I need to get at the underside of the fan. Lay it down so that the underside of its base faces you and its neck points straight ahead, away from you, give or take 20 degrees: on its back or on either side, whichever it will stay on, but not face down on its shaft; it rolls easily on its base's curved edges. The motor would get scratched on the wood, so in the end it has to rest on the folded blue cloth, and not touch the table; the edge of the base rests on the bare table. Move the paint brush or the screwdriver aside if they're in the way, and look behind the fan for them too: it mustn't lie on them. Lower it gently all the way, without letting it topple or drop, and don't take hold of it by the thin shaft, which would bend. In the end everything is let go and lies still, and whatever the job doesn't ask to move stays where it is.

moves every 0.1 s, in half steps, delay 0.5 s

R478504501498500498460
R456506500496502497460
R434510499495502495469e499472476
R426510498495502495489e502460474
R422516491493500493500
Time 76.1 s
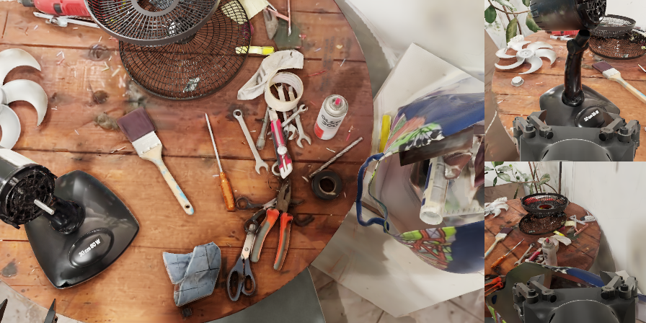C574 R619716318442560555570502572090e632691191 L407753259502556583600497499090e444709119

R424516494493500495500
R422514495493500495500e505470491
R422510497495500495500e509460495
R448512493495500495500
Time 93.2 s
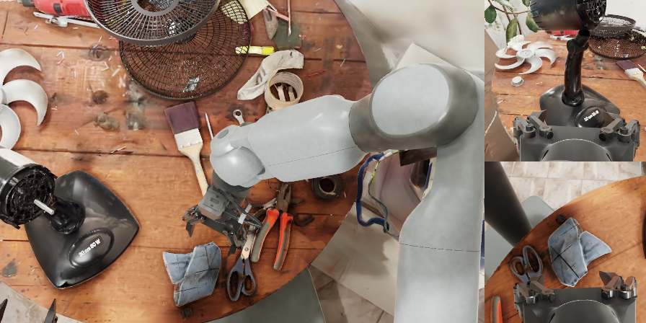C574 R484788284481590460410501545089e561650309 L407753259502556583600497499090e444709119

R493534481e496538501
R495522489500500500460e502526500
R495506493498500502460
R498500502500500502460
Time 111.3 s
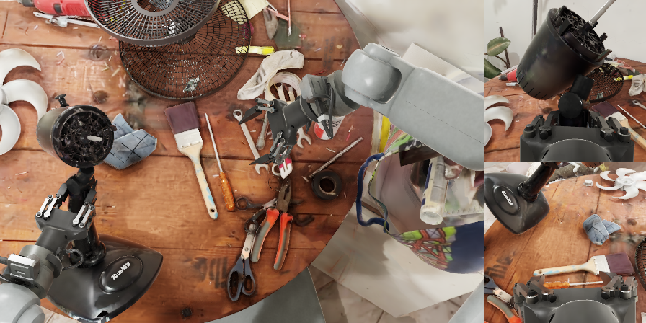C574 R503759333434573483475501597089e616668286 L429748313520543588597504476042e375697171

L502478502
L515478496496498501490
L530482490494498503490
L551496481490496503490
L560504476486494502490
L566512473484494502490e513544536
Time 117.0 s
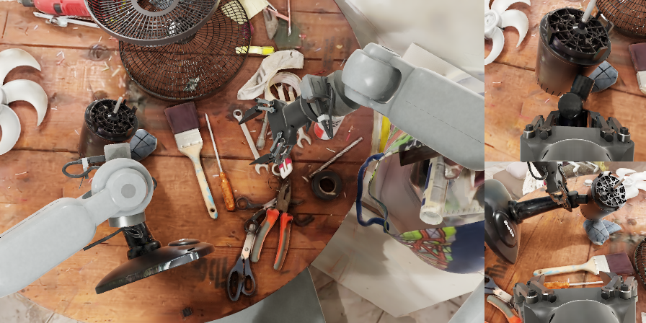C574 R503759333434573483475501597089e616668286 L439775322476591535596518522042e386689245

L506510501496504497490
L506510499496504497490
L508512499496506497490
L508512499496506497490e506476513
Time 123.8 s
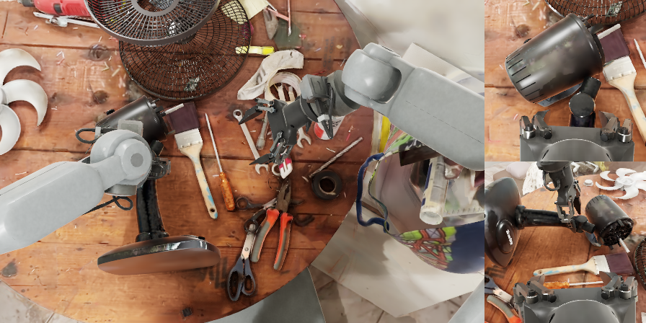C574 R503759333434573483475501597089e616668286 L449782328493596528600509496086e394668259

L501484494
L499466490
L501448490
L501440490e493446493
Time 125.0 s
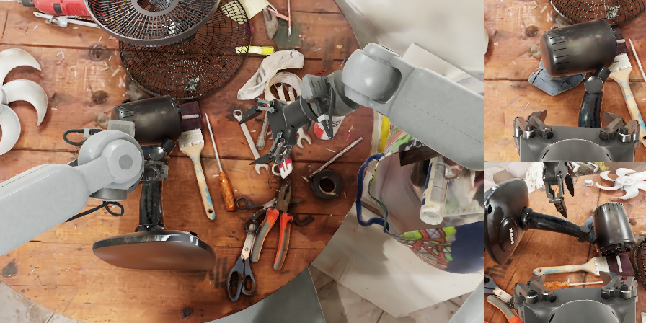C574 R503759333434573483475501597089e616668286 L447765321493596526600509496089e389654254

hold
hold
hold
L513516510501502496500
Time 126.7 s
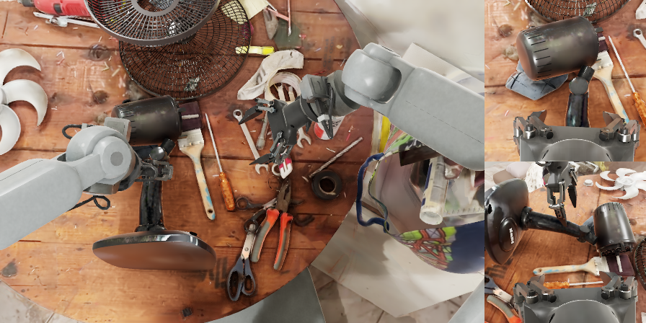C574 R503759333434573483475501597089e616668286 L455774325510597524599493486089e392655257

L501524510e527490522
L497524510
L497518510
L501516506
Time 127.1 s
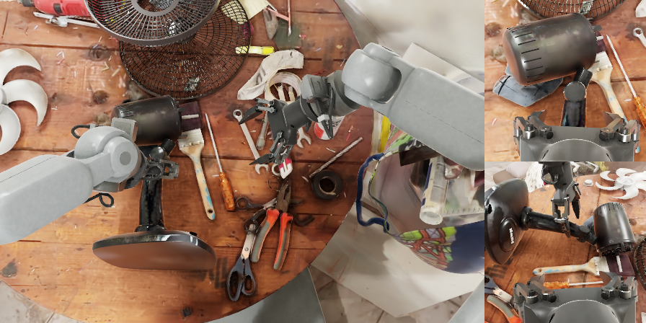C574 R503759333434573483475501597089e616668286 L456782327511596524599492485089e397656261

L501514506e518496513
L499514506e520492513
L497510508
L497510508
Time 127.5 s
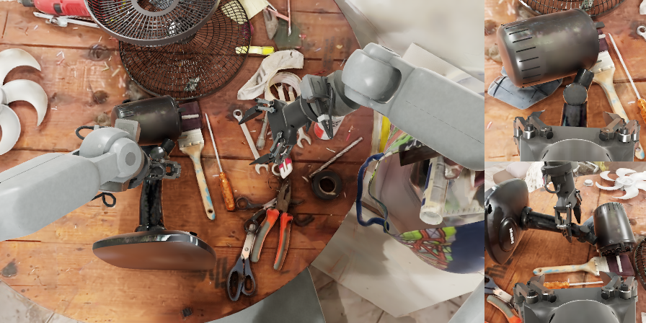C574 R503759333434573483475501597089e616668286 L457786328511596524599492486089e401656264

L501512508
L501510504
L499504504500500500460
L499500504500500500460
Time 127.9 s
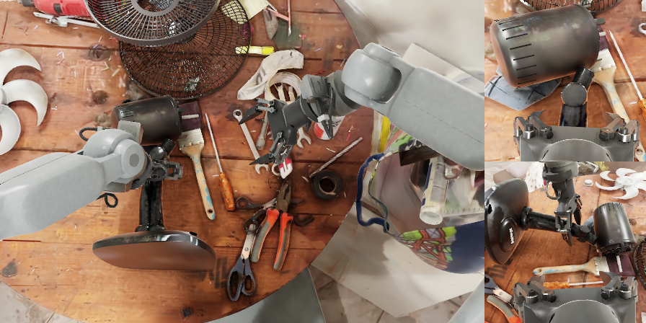C574 R503759333434573483475501597089e616668286 L457788329511596524599493485089e403656266

L500500502500500500460
L500500502500500500460
L498500502500500500460
L496502501500500500460
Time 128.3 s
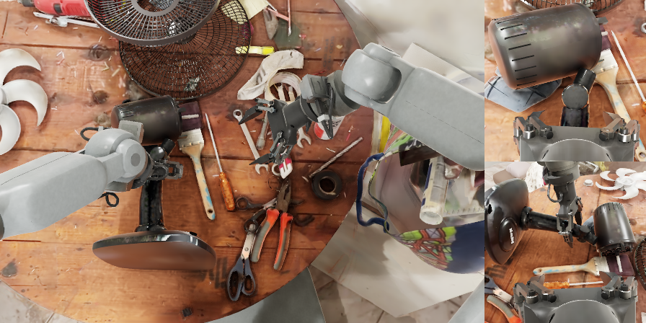C574 R503759333434573483475501597089e616668286 L457790329511596524599492486080e404657266

L498502502500500500460e508494503
L498502502500500502460e508494503
hold
hold
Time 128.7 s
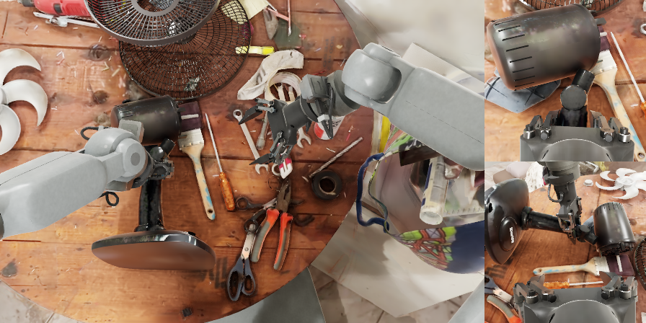C574 R503759333434573483475501597089e616668286 L458790329511596524599492486046e404657267

hold
hold
hold
hold
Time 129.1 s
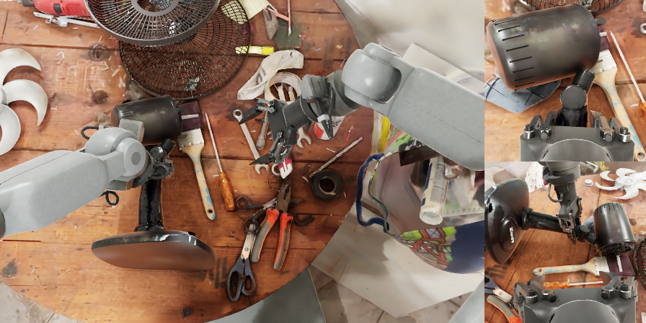C574 R503759333434573483475501597089e616668285 L458790330511597524599492485046e404657267

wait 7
L496494499504500501490
L496486497508500499490
L493478495512498500490
L493470493512496500490
L495464495514496500490
L495462495516494498490
L493462493516492498490
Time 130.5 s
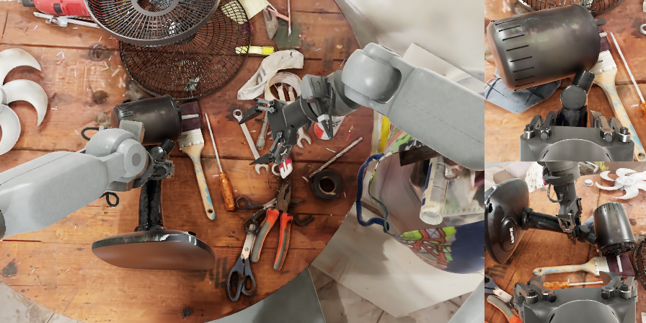C574 R503759333434573483475501597089e616668285 L457790329511596526599493485046e403656266

L489462492514490498490
L487464490514488500490
L485464492514486500490
L485466490514486498490
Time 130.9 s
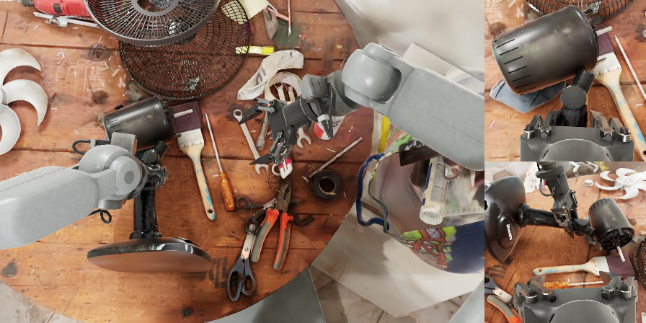C574 R503759333434573483475501597089e616668285 L454785327509593535599495489046e398653262

L483468492512486500490
L481466491510488499490
L481464491510492499490e470494466
L481462491510494499490e471494464
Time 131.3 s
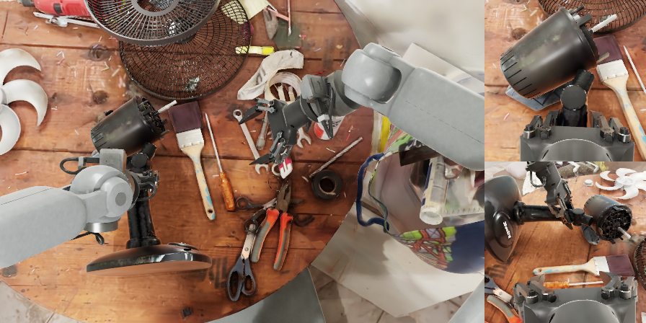C574 R503759333434573483475501597089e616668285 L449781325504590544600497498046e393651257

L486462496510494499490
L499470504508498499490
L505478511506500499490
L506482515
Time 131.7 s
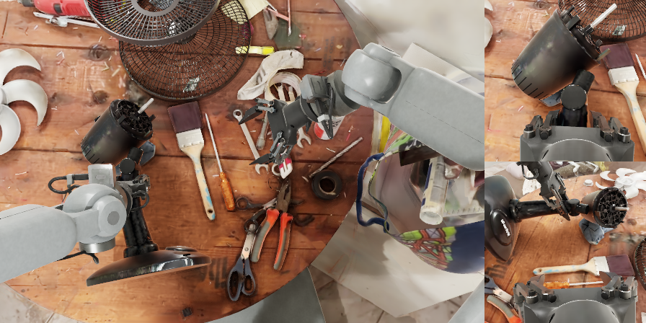C574 R503759333434573483475501597089e616668285 L443777321499587549600498507046e388650252

L506482515
L506482515
L506486513
L507490507
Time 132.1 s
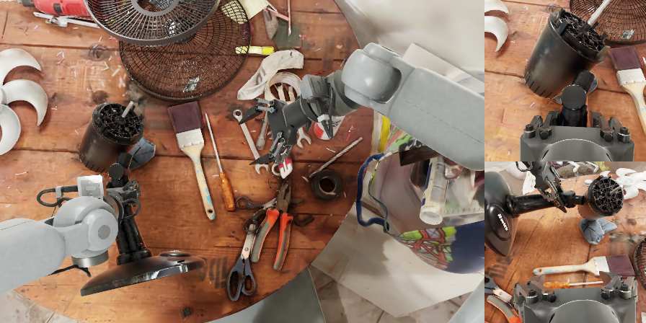C574 R503759333434573483475501597089e616668285 L440775318497586551600498509046e385649248

L503494505
L502496502
hold
hold
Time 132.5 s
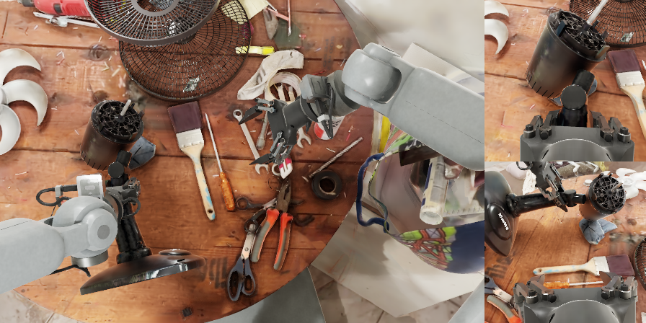C574 R503759333434573483475501597089e616668285 L441773320497585552600498509046e385649247

hold
hold
L500492500504500501490
L498484500508500501490
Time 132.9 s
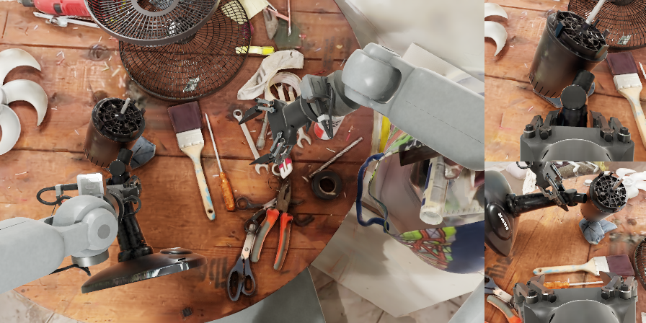C574 R503759333434573483475501597089e616668285 L441772320498584553600497509046e384648247

L499484496510500501490
L497488492508500503490
L499496492
L501500496
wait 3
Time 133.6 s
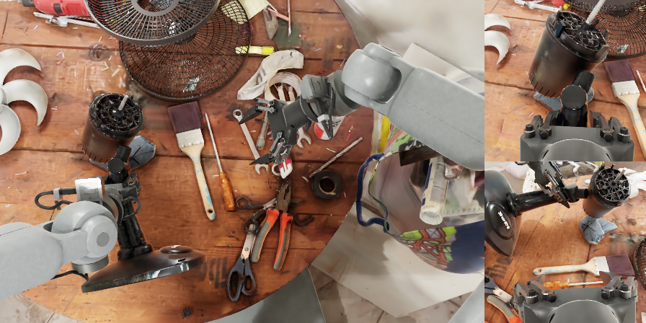C574 R503759333434573483475501597089e616668285 L441769320497581559600498509046e384648246

L481504491500496500490
L466504485
L470504486500496500490
L480506487498496500490
L486508488
L482508487498496500490
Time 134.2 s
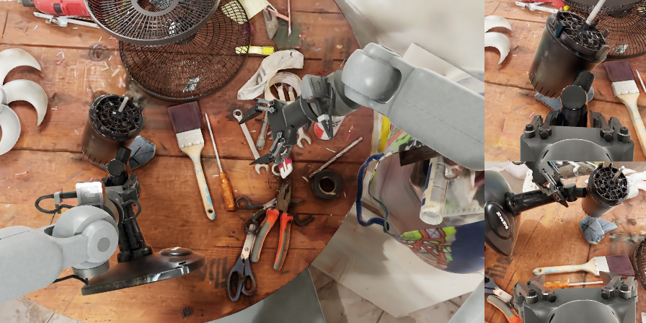C574 R503759333434573483475501597089e616668285 L440769320496581559600498510046e383648245

L483508490
L489504492e490508486
L491506495496500497490e490508486
L495510493
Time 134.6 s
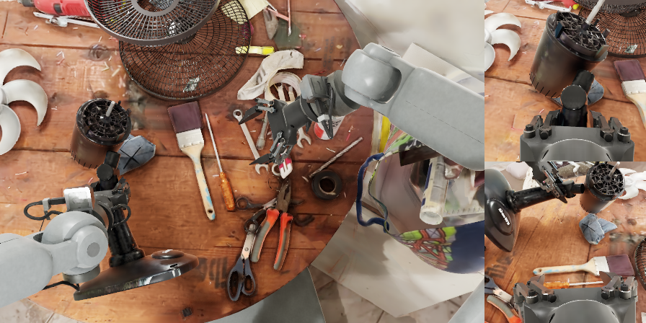C574 R503759333434573483475501597089e616668285 L434770317494581558599498513046e380648241

L495512495
L491510495496498499490
L493510495
L497506495
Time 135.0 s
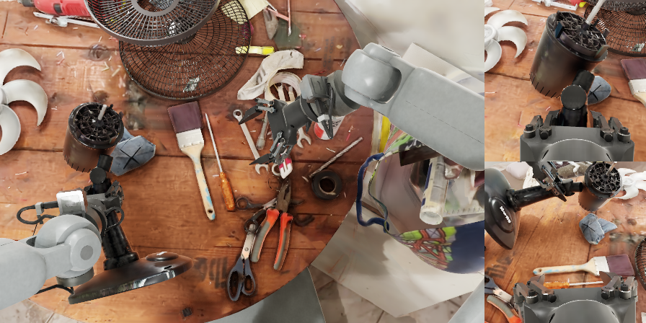C574 R503759333434573483475501597089e616668285 L432771316494582557599498514046e379649239

L498504498
L500504498
L500504498
L500504498
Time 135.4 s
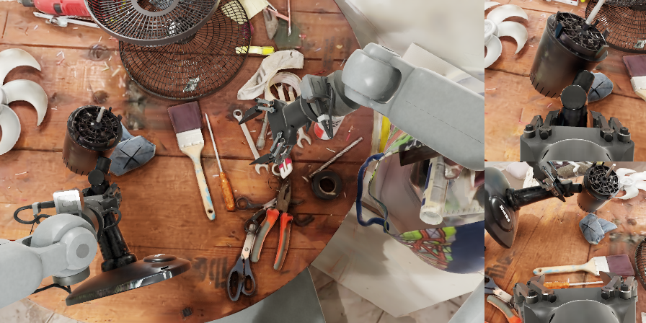C574 R503759333434573483475501597089e616668285 L431772315494583556599497514046e378649239

hold
hold
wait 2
L502504502498502498490
L505508505
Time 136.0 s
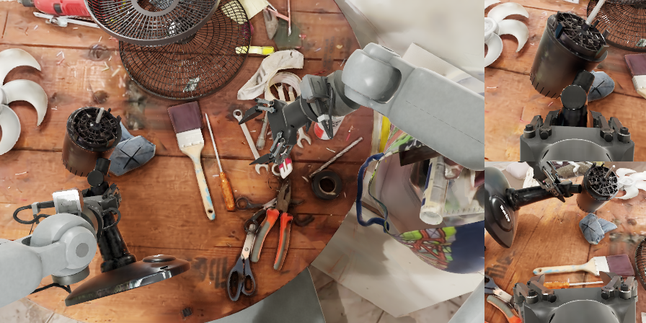C574 R503759333434573483475501597089e616668285 L431773315495583555599497514046e379650239

L503512505498502500490
L503512505496502499490
L503512505496504497490
L503512505496502497490
L508510503496504499490
L514508504498508500490
L516510504498510500490
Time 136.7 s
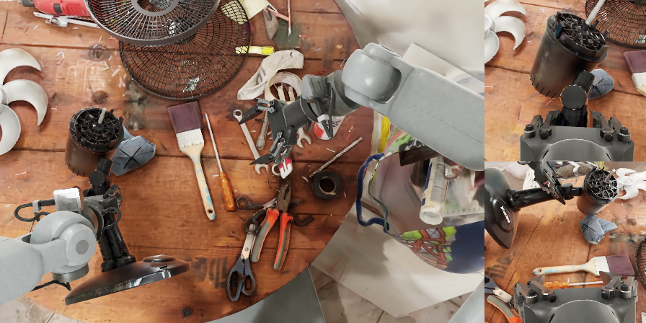C574 R503759333434573483475501597089e616668285 L431775316496584554599496512046e379650240

L514510504496510499490
L514512502496508499490
L512512502496508499490
L508510497496506499490
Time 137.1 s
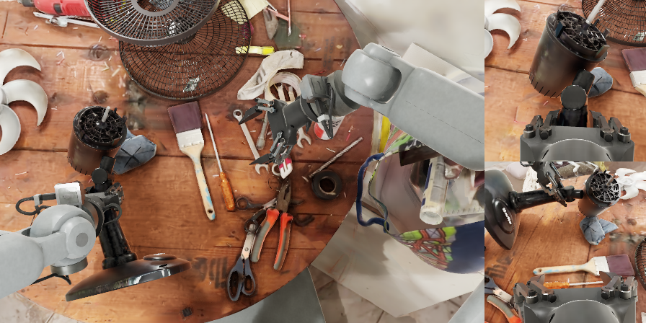C574 R503759333434573483475501597089e616668285 L433776317499585553599496510046e380650241

L506510497496504499490
L508510497496504499490
L508512497496506499490
L508512497494506499490
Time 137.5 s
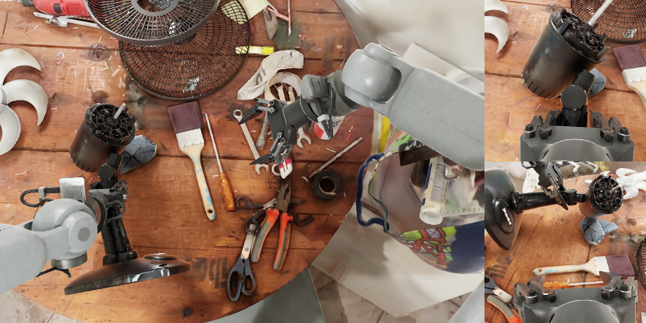C574 R503759333434573483475501597089e616668285 L436777319503586552600495503046e381650243

L508512497494506499490
L506512497e500510502
L503510494e498510500
L501508492
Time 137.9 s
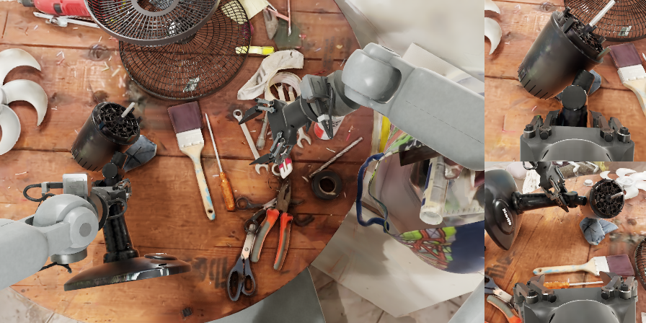C574 R503759333434573483475501597089e616668285 L437777320505586550600494500046e382651244

L499506492
L499506492
L499506492
L499506492
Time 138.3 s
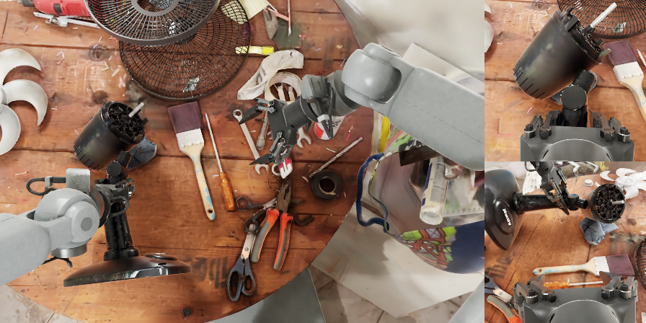C574 R503759333434573483475501597089e616668285 L439778321506587549600494498046e382651245

L499506492
L499506492
L499506492
L499504494
L499504494
L499504494
L501504494
L501504496
L500504498
L500502498
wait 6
L503502496498502500490
L503504494
L505506495496502499490
L507504495496502499490
L506504497496502497490
L506500501498502498490
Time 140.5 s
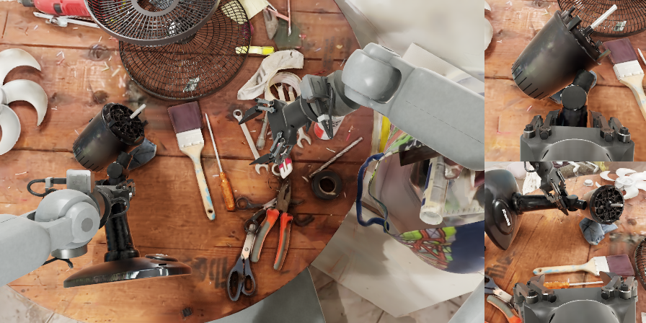C574 R503759333434573483475501597089e616668285 L439779320506588548600494498046e382652245

L505500505498502498490
L505498505
L505496507
L503494506
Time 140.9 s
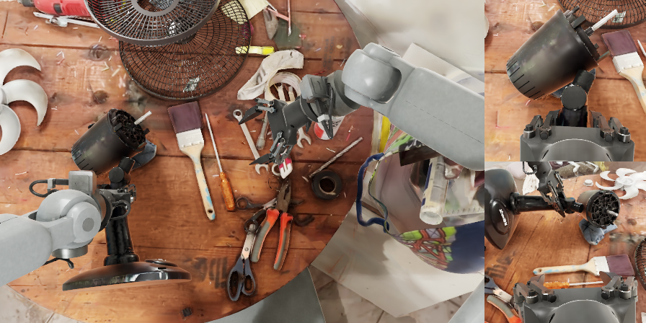C574 R503759333434573483475501597089e616668285 L439781317507589544600494496046e383652246

L503494506
L503494508
L503494508
L503494508
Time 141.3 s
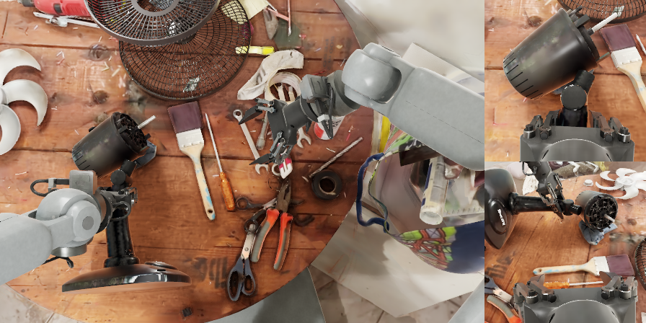C574 R503759333434573483475501597089e616668285 L440782316508590542600493495046e383652246

L503494506
L503494506
L503496506
L503496506
L501496506
L501496504
L501496504
L501496504
L501496504
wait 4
L502502502498502500490
L506504503496504499490
L506506501496504499490
L506508501496504499490
L504512499494504499490
L506514499494504499490
L503510496
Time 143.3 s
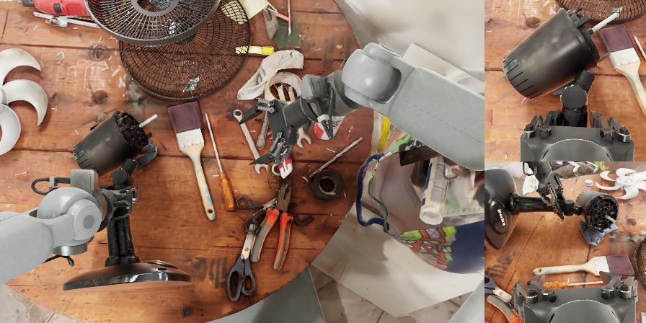C574 R503759333434573483475501597089e616668285 L441782317509590542600492494046e384652247

L499508494
L497508494
L497508494
L497508494
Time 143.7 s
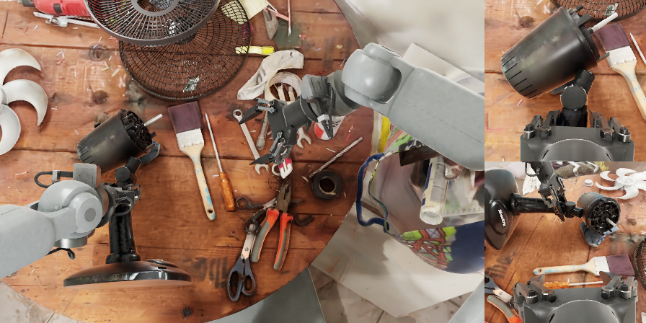C574 R503759333434573483475501597089e616668285 L442782318511591539599491491046e385652248

L497506494
L497506494
L499506494
L499504494
L497504494
L499504496
L499504496
L499504496
L499502496
L499502496
L498502498
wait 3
L498502498500500500514
L498502498500500500514
L500500498500500500513
L503496505502500500505
L503494506
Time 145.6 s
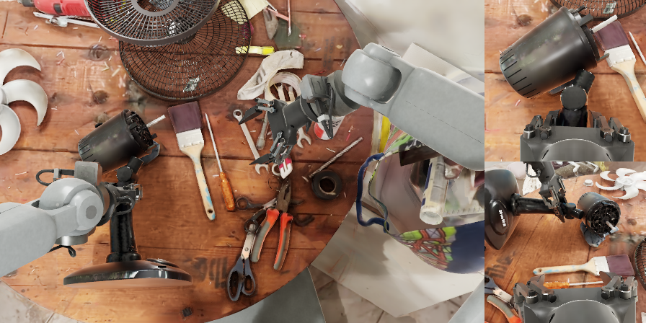C574 R503759333434573483475501597089e616668285 L443783318512591539599491491046e385652249

L503496506
L501496506
L501496504
L501498504
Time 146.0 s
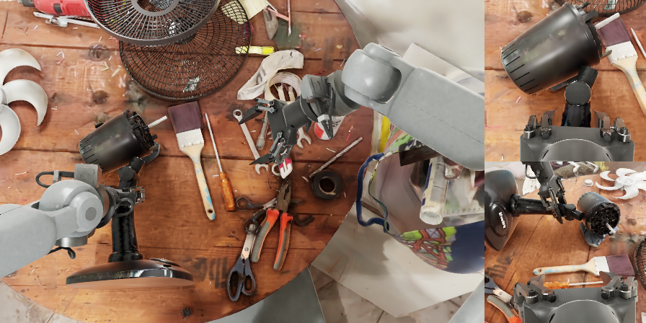C574 R503759333434573483475501597089e616668285 L442784317511592538599492491058e385652249

hold
hold
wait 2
L498500500500500500531
L498500500500500500531
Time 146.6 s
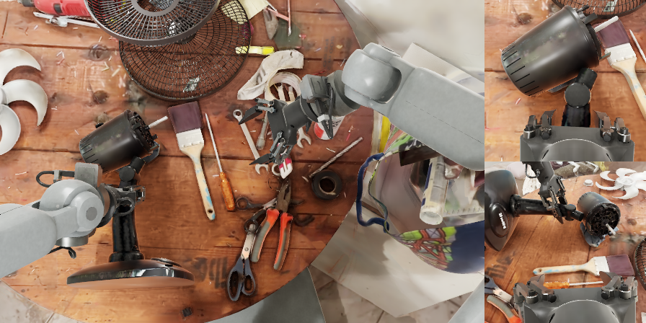C574 R503759333434573483475501597089e616668285 L443783317511591539599491491058e385652249

L500500500500500500522
L500500500500500500507
hold
hold
hold
